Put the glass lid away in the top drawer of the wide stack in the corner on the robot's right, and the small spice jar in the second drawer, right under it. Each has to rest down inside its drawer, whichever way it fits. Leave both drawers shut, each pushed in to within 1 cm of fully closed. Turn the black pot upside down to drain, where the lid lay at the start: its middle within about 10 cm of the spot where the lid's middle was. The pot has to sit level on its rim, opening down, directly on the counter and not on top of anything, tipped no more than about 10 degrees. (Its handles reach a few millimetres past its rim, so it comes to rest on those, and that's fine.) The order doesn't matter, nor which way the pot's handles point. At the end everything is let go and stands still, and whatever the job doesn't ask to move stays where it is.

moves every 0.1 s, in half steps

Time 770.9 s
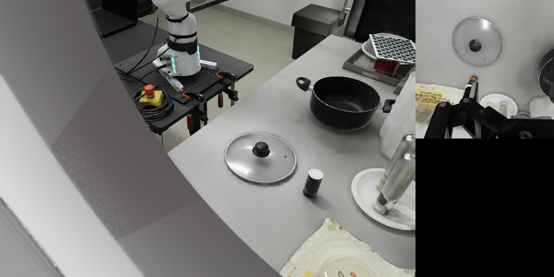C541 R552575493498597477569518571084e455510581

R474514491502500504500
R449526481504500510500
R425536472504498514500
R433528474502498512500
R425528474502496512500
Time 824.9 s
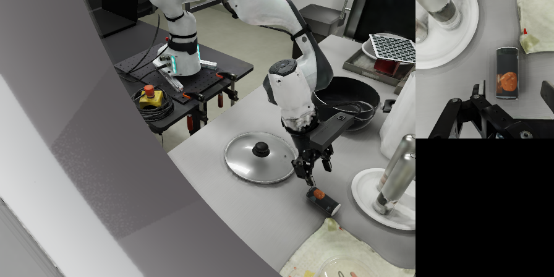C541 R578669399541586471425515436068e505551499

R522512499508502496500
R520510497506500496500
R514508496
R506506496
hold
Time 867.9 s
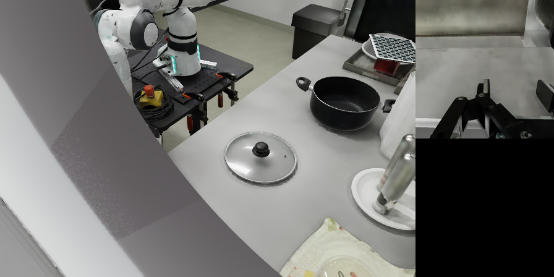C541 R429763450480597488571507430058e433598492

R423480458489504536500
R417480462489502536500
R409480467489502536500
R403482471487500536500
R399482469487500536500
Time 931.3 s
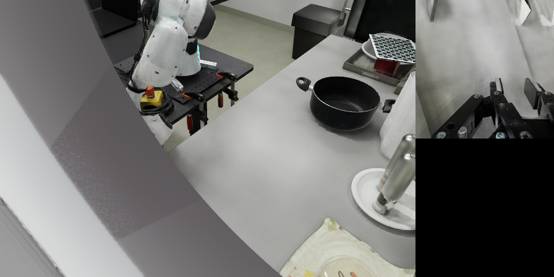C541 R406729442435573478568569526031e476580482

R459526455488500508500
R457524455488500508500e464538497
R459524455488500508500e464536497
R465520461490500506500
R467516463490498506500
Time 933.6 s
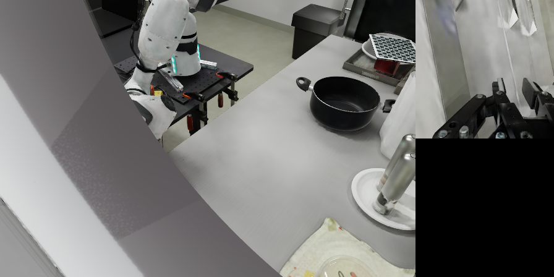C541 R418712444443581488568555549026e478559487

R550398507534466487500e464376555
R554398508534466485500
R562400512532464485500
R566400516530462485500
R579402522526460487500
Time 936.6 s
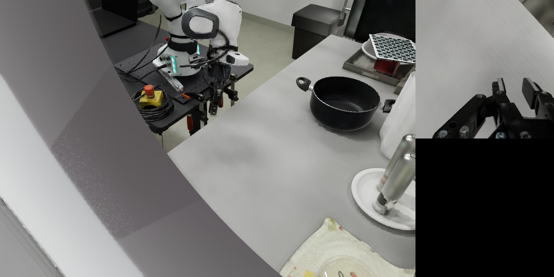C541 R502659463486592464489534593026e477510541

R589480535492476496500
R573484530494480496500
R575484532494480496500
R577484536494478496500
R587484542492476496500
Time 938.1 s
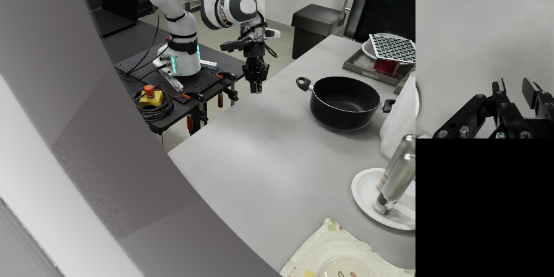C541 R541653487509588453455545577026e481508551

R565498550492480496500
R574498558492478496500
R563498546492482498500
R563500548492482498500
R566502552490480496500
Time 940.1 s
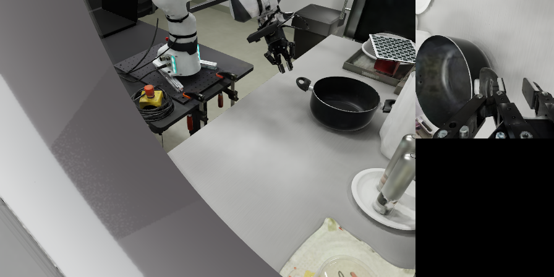C541 R575655527537578449431560541026e492510556

R545514529498494498500
R541512527498494498500
R539512525498494498500
R539512525
R539512525498496498500
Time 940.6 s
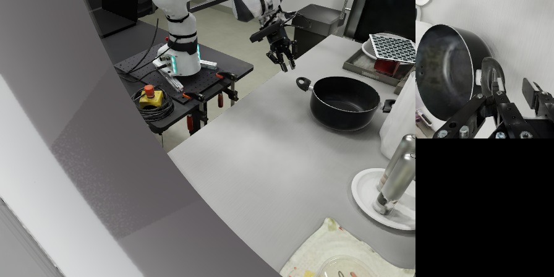C541 R579655530539577449430561538026e494510555

R535512521
R531512519
R526510515
R524510511
R522510511
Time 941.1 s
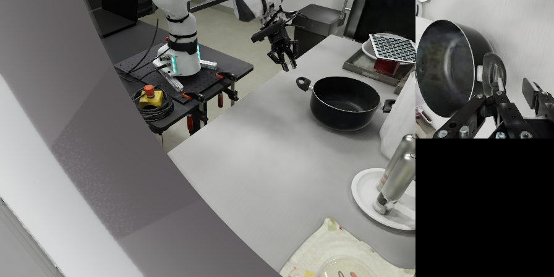C541 R580656531540576449430561537026e495511555

R522510511
R520510511
R514508508
R506506504
hold
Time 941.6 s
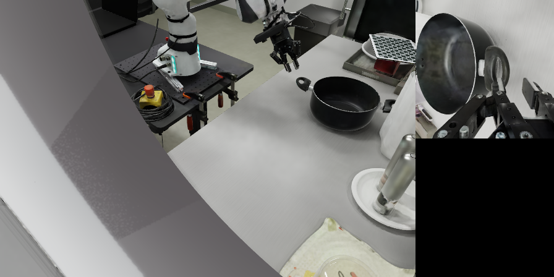C541 R583657533540576449430562537026e498512553

hold
R496496498
R496494498
R496494498
R496494498
R498494498
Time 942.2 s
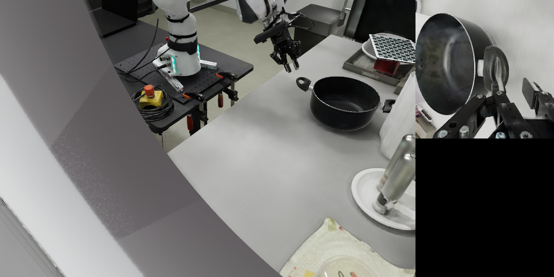C541 R583658533540576449431561538026e498512553

R498494498
R498494498
R498496498
R496498500
R496500500
R494500500
R494502500
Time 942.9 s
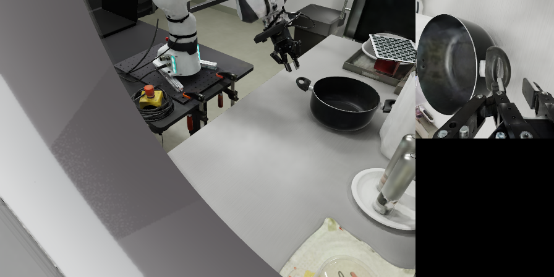C541 R583657533540576449431562537026e498512553

R496500500
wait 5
R508516492
R517532481
R523542473
R529550469
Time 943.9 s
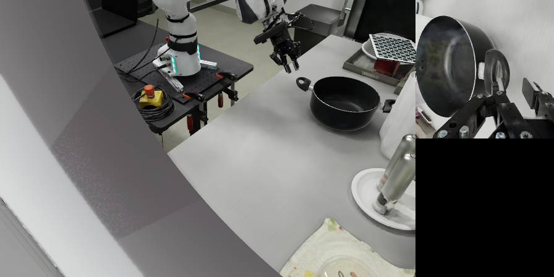C541 R583658531540576448430562536026e499512552

R533552469
R531546477
R529542479
R527536481
R527534481
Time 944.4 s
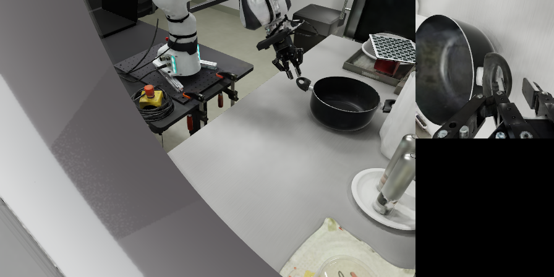C541 R585663528539576449429561536026e504515547

R525532481
R525532481
R525534481
R522530483
R520526485
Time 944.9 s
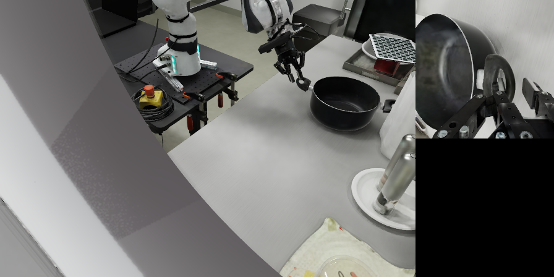C541 R587665527539576449429561536026e507517545

R518522489
R516518490
R516516490
R514516490
R512516492
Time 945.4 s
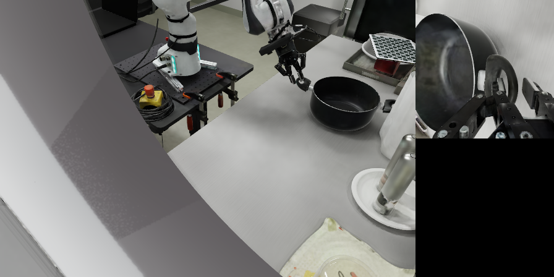C541 R588667526540576449430561536026e508518543

R508514496
R506508498
hold
hold
R500494500
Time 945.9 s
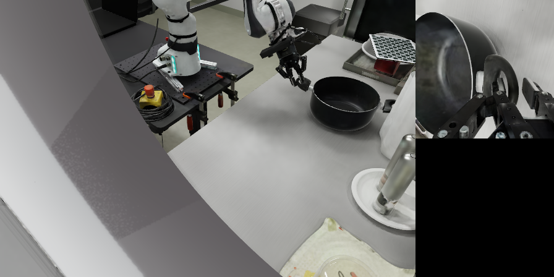C541 R589669525540576449430561538026e510520541

R498494500
R498494500
R498494500
R498494500
R498494500
R498494500
R498494500
R498494500
R498494500
R498494500
R498496500
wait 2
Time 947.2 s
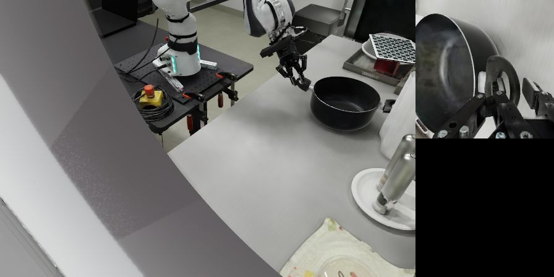C541 R589668525540576449431562537026e509519542

R498502504
R498504504
R498504504
R498504504500500500475
R498504504500500500475
R500504504500500500477
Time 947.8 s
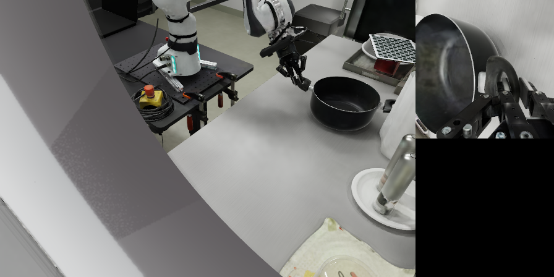C541 R589668525540576449431562537014e509519542

R500502504500500500486
R500502504500500500486
R500502504500500500486
R500502504
R500502504
R500502502
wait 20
R496466504506500514490
R492426506513500526490
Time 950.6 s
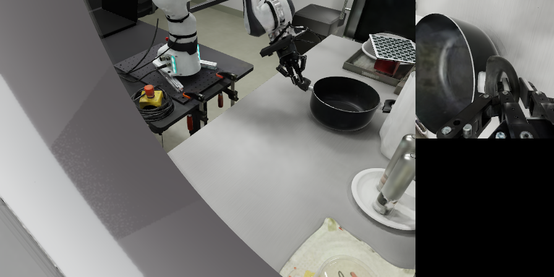C541 R588667526537578449429559538014e508518543

R492400506519500533490
R502394496517498524490
R504384486515498518490
R499400482510498512490
R503396478510498514490
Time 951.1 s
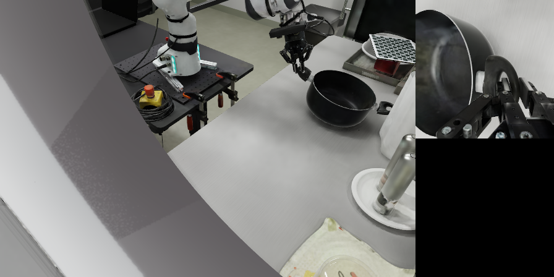C541 R587656528520589458419539543014e500513550

R505408480508498510490
R513394478510500514490
R513408478508500510490
R521392471509500518490
R533380467511500524490
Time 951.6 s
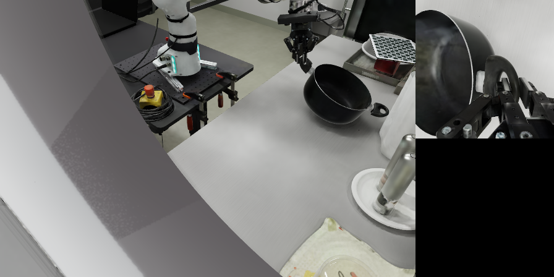C541 R587645528507594466414523546014e493510556

R549366463515500530490
R561360462519500531490
R571358462521500531490
R579358464523500531490
R583358466525500531490
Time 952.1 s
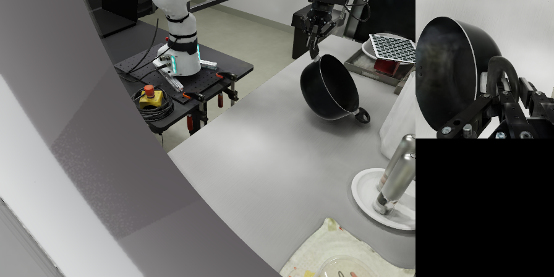C541 R591625522482595475411495546014e496511554

R585358466527502531490
R585354468527502529490
R587350468527504527490
R573384474520504515490
R559416480514504504490
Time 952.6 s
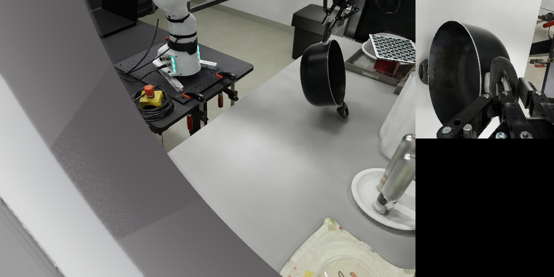C541 R600607519461591487416471545014e510518545

R546442483510502496490
R532450485506502494490
R524446487504502494490
R520446487502502492490
R518450489502500492490
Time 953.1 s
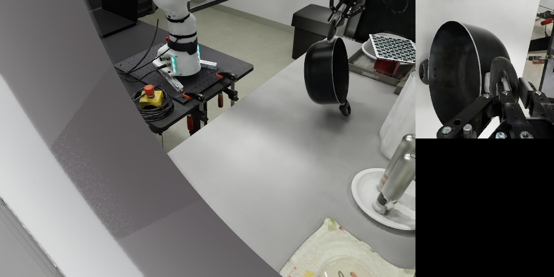C541 R603605518460591489416469545014e514521542

R514462492502500492490
R506478496
R498490498
R494500498
R492502496
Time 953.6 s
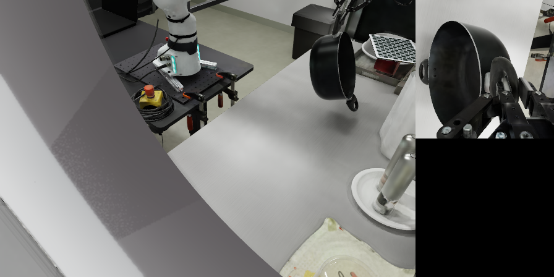C541 R605600517463593490415471544014e513521542

R492502496
R494502498
R494502500
R494502502
R496502502
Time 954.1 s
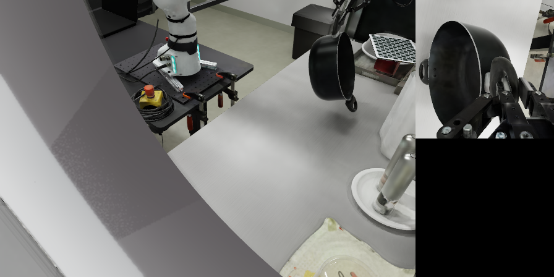C541 R605600517463592490415471545014e513521543

hold
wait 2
R504502498
R504502498
R504502498
R481498479500496502490
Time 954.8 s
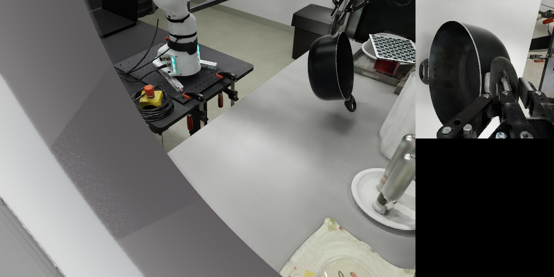C541 R604600517463592490415471544014e512520543

R457494461500492504490
R434488446498488506490
R441488452498490506490
R435484450498488506490
R433484450496484506490
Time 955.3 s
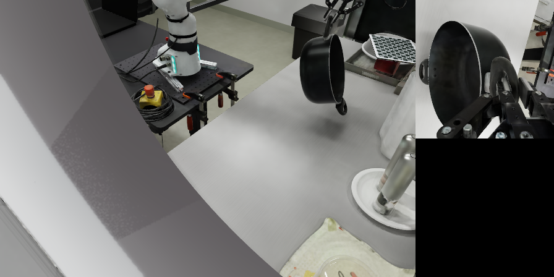C541 R594598509460591489414467540014e507517543

R426484446496482506490
R439488456496486506490
R437486450496486506490
R434486446496484508490
R428486438494482508490
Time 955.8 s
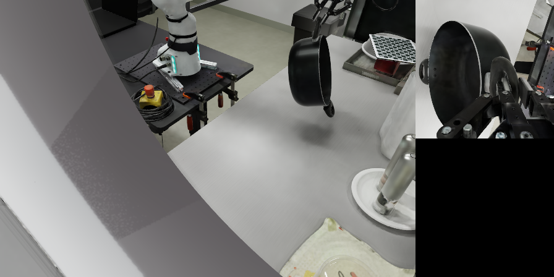C541 R582596500458590488413464533014e500514546

R440486448494484508490
R436486446494484508490
R434484444494482508490
R428484438494480510490
R440484446494484508490
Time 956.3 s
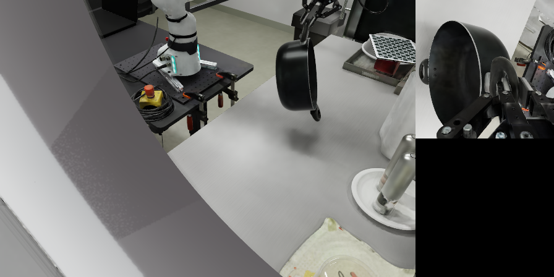C541 R570594491456588484412460526014e494511549

R438484444494484508490
R436484442494482508490
R430484436494480510490
R440486446494484510490
R438486446494482510490
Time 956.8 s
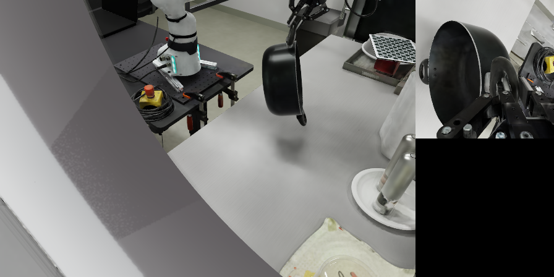C541 R558593481454587481412457519014e488509553

R436486442496482510490
R430484436496480510490
R442484446494482508490
R438484444494482508490
R436486442494480510490
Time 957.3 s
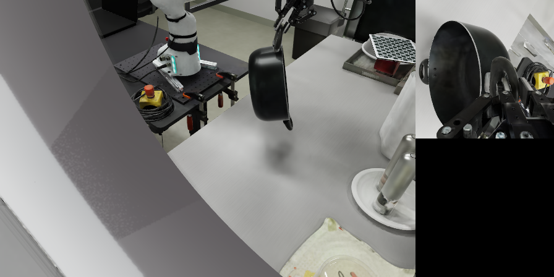C541 R547592472453585477412455511014e484508555

R430486436494480512490
R442486444494482510490
R440486442494482510490
R438486440494480510490
R430486434494478512490
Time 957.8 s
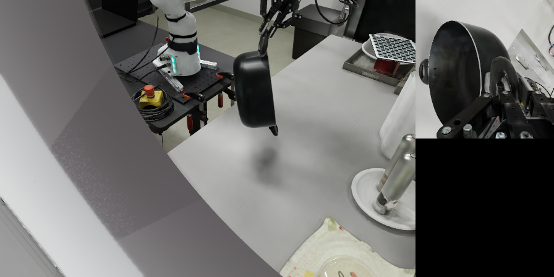C541 R535591463453584473412452504014e480507558

R442486444494482510490
R440486442494482510490
R438486440494480510490
R432486434494478512490
R444486444494482512490
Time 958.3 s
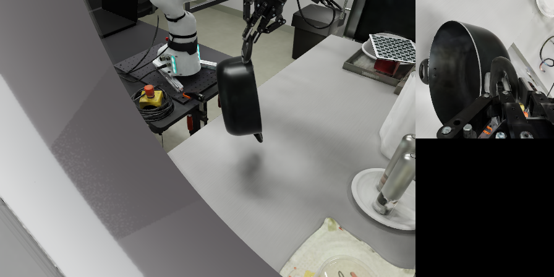C541 R522591453453583469414450497014e476507560

R442488442494482512490
R440488438494480512490
R434488432494478512490
R444488442494480512490
R442488440494480512490
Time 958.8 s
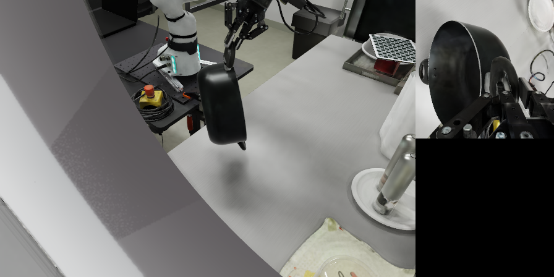C541 R510591444453581464416447490014e474507561

R442490438494478514490
R436490432494478514490
R448490441494482514490
R444492440494480514490
R446494436494478516490
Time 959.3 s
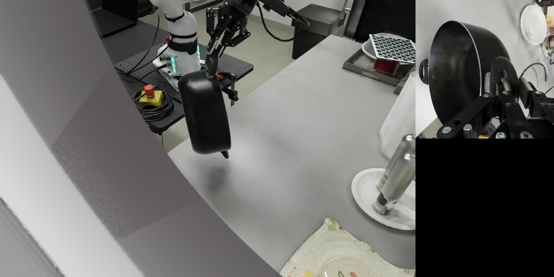C541 R499592435454579459419444483014e472507561

R456494441494480514490
R460498445494482516490
R466500447496484516490
R481500457496486514490
R495510462496488516490
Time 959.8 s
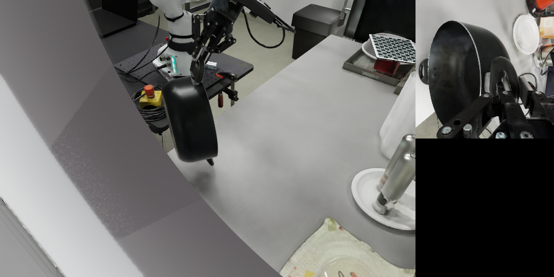C541 R491593429454577455422441479014e471507560

R505518466494488516490
R511520468494490516490
R513520472494492514490
R517516475494496512490
R519510477492496510490
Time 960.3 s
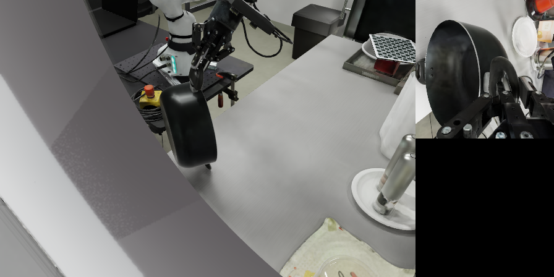C541 R490598428452575454426437476014e472507557

R521508477492496510490
R521506479492496510490
R521506479492496510490
R519502479492498510490
R515498478492498510490
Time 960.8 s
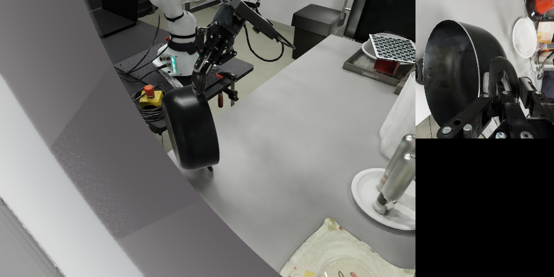C541 R492600428451574453427436476014e473507556

R513498480494498508490
R513498480494498508490
R513498480494498508490
R513498480494498508490
R511498482496498506490
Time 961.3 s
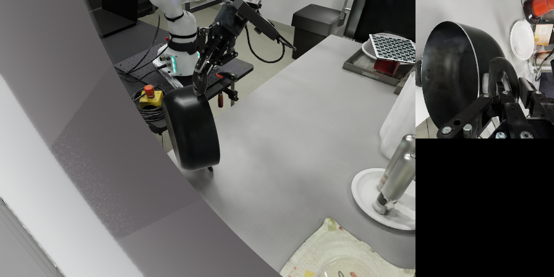C541 R493600427450572451429434476014e474507556

R510498484
R506498488
R502498494
hold
hold
